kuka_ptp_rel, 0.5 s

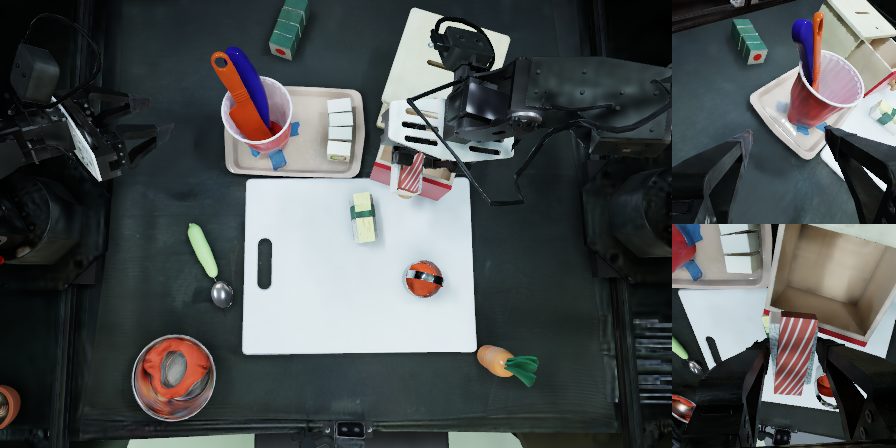R joints -11 -3 21 1 55 84, 62 -84 152, 5 27 -96, -8 -96 -27, 36. L joints 32 -54 81 -29 -1 6, 131 259 135, 47 -76 -44, -69 -63 35, 60. Camera -99 17 713, 14 0 -99, -1 -100 0

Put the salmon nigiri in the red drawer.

R: PTP_REL {A1 -3.52, A2 -2.34, A3 2.83, A4 -0.58, A5 -1.96, A6 6.97}
R: GRIP(20.0)
